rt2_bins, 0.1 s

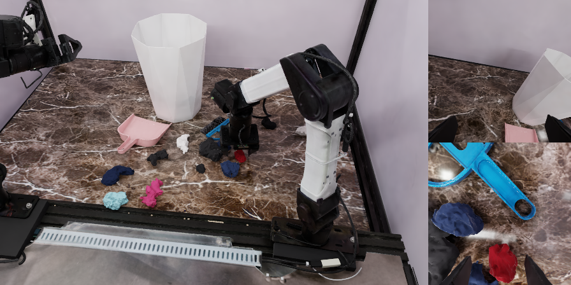R 254 -202 26, 19 1 -98, 16 -99 2, 59. L 338 288 280, 92 -25 -31, -13 -93 35, 95. Camera -486 -221 767, 72 9 -69, 12 -99 0

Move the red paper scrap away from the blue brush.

0 128 128 128 128 128 128 99 128 128 128 128 128 128 1
